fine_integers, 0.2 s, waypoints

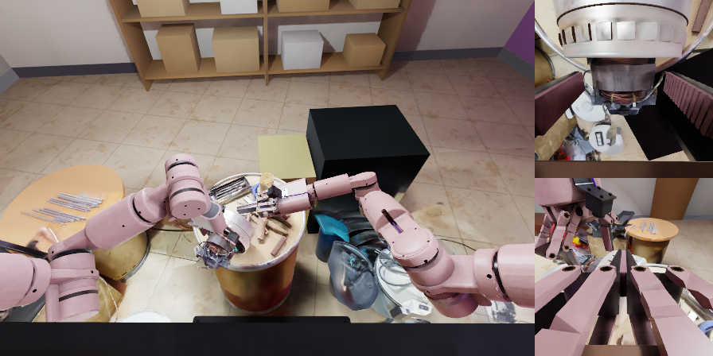R 456 78 185, -4 94 -35, 100 4 0, 0. L 399 148 120, 8 -4 -100, -43 -90 0, 81. Base. Camera 62 1 779, 65 1 -76, 0 -100 -1
45632,7798,18475,-14357,-14891,-9941,0,39889,14805,11994,30464,-6857,1401,8140,0,0,0

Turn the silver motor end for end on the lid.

45513,8637,18461,-14520,-14730,-10075,0,39922,14767,11775,30464,-6857,1401,8140,-17,14,3
